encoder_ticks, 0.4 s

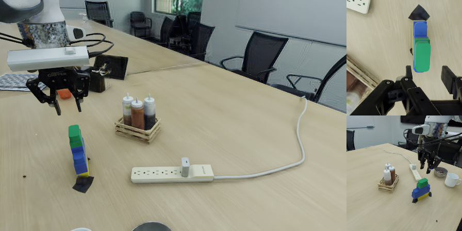R joints 0 9 27 -124 -8 135 -38, 507 243 226, 3 -1 -100, -93 38 -3, 46. Camera 371 -262 502, 63 57 -53, 70 -71 6
2044,2155,2352,633,1962,3582,1614,46

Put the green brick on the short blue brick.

2022,2171,2371,648,1980,3561,1582,46
